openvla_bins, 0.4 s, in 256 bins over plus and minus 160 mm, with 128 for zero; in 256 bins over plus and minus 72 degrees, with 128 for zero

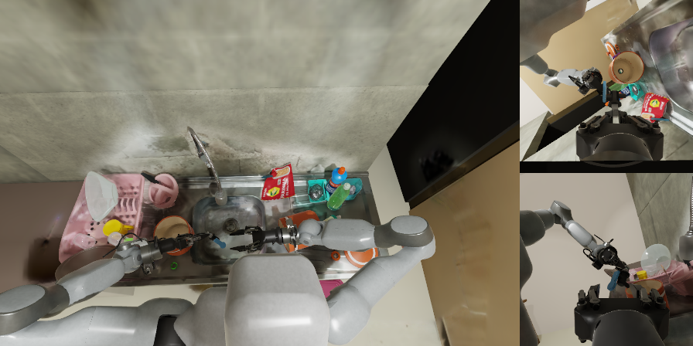R -106 265 994, -99 12 -4, -12 -71 70, 60. L -206 240 1000, 93 -19 30, -31 1 95, 13. Camera 1378, 1 -47 -88

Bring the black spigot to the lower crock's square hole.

107 111 173 152 147 133 120 123 128 160 102 135 82 0
